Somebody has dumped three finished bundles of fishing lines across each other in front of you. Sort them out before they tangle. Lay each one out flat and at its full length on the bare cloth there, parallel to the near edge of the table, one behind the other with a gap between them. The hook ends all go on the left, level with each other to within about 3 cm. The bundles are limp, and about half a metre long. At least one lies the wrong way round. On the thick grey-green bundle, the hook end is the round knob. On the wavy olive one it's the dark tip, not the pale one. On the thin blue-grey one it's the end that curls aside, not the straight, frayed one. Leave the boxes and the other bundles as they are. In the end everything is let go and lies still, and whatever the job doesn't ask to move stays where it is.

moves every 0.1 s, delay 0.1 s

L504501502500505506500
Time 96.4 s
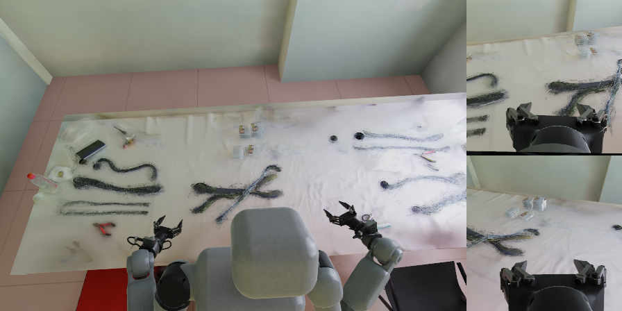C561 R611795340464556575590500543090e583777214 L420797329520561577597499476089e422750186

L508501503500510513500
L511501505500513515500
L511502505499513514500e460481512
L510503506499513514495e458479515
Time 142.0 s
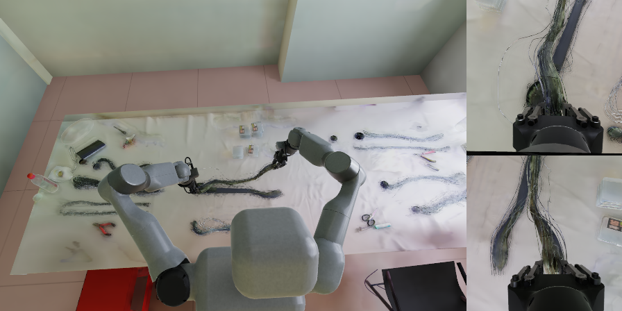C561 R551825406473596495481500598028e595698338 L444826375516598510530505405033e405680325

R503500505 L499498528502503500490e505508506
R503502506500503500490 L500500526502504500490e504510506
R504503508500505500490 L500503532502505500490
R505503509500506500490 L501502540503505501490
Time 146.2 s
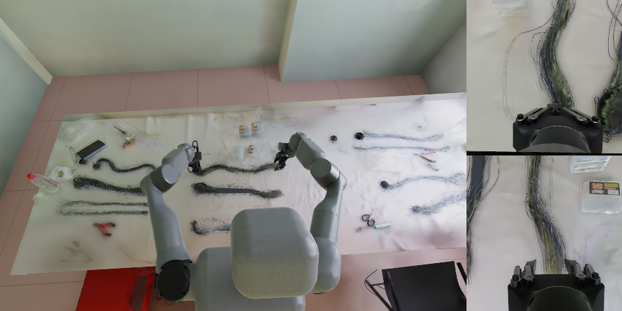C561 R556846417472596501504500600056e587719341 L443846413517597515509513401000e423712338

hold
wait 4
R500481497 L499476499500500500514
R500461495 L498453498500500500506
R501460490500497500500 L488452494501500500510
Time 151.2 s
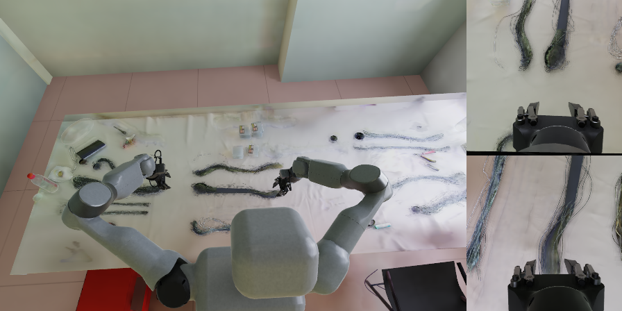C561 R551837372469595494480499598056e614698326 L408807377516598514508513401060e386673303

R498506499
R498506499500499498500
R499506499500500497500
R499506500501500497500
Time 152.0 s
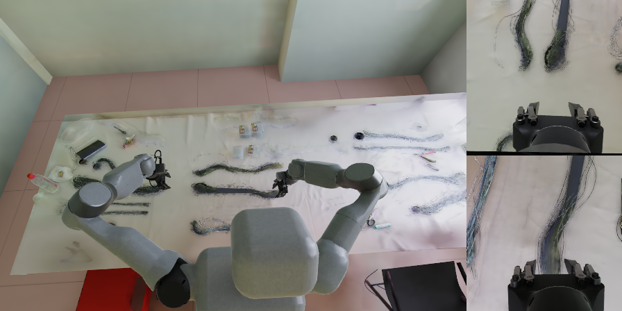C561 R551841372476597496480499598056e611699328 L408807377516598514508513401060e386673303

R500506500
R500506500
R499506500
R499506501
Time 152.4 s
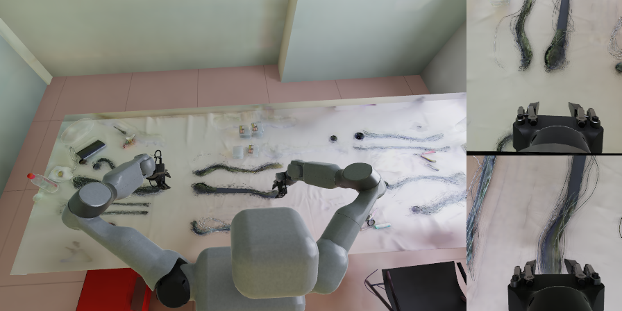C561 R551843372476597496479499598056e611700329 L408807377516598514508513401060e386673303

R499506501
R499506501
R499506501
R499506501
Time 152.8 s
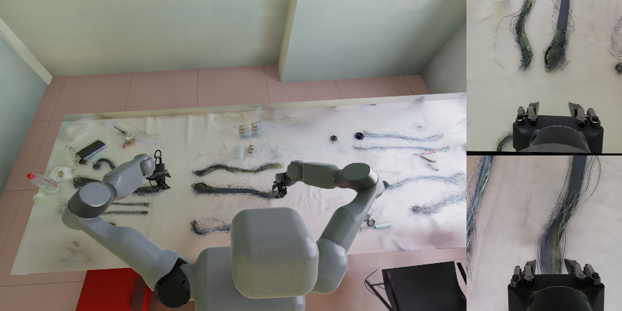C561 R551846372476597496479499598056e610702330 L408807377516598514508513401060e386673303

R499506501
R498505501
R498505501
R500500500
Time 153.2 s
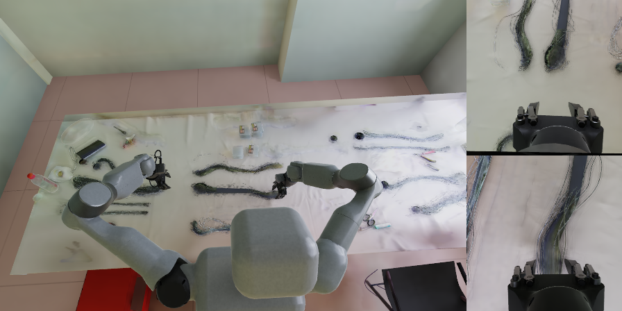C561 R551847372476597496479499598057e609703330 L408807377516598514508513401060e386673303

R500500500
hold
hold
R500499500
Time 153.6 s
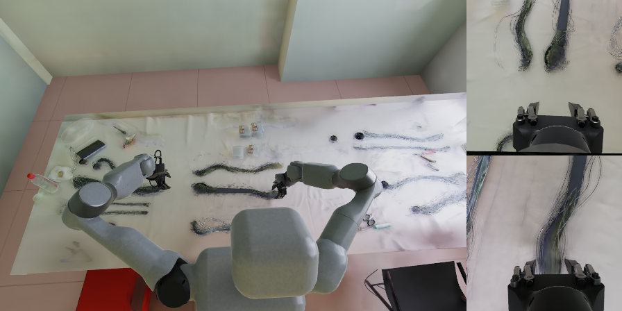C561 R551847372476597496479499598057e609703330 L408807377516598514508513401060e386673303

hold
R500499500500500500460
R500499499500500500460
R500499499500500500460
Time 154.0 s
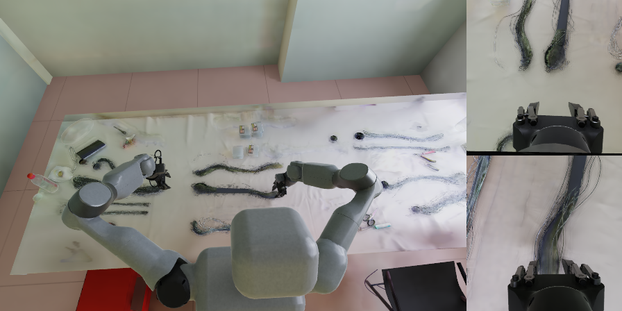C561 R551847372476597496479499598041e609703330 L408807377516598514508513401060e386673303

R500500500500500500465
R500500500500500500465
R500500500500500500465
R502498508500498500490
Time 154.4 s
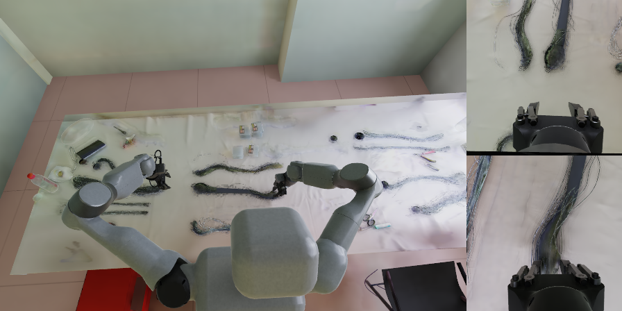C561 R551847372476597496479499598035e609703330 L408807377516598514508513401060e386673303

R503495516501496500490
R503496521502495500490
R501498519502496500490
R501499516501497500490
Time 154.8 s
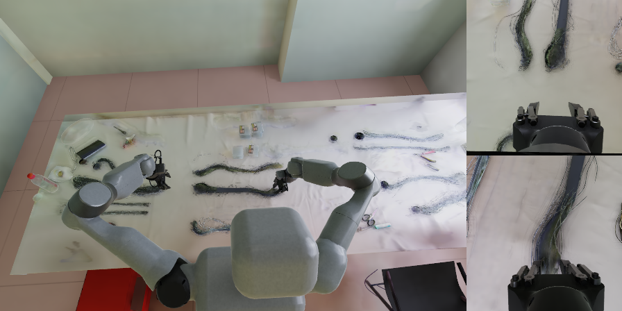C561 R552846378476597496474498597035e608702332 L408807377516598514508513401060e386673303

R500500508
R500500508501498500490
R499501507
R499501507500498500490
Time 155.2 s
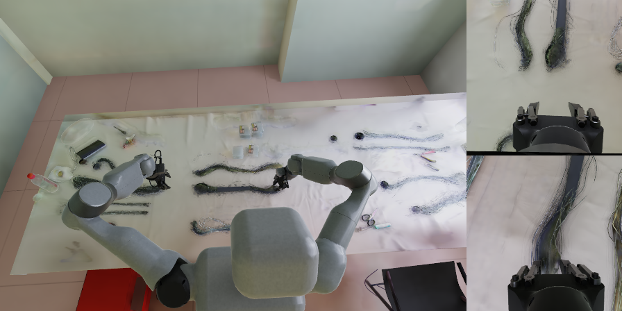C561 R553846381476597496471497596035e606703333 L408807377516598514508513401060e386673303

R499501506
R499500506501498500490
R499500506
R499501506
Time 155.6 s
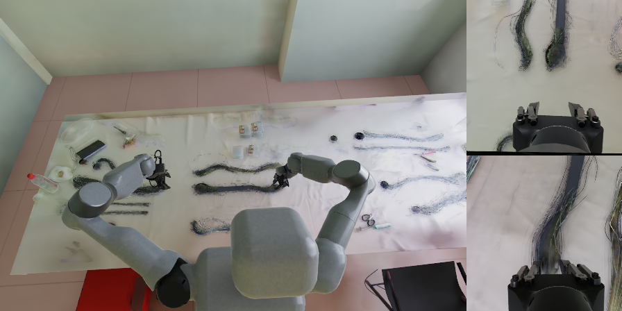C561 R553846383476597496469496595035e604704334 L408807377516598514508513401060e386673303

R499501505
R498500502
R498499501
hold
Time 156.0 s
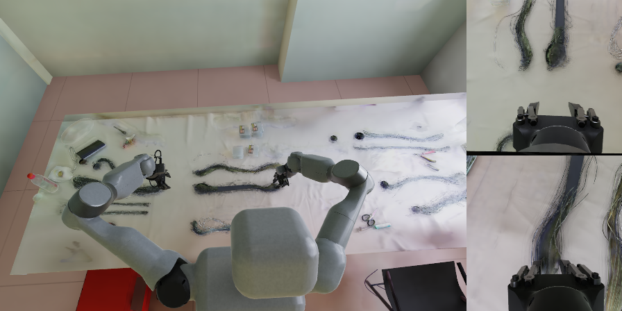C561 R553846385476597496469496595035e604704334 L408807377516598514508513401060e386673303

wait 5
R500500500500499500524
R500500500500499500524
R501500500500500500522
R501500500500500500507
hold
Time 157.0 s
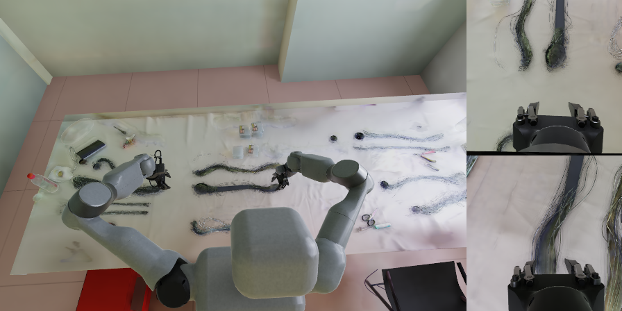C561 R552846385476597496468496595058e604704334 L408807377516598514508513401060e386673303

hold
hold
hold
R501477500
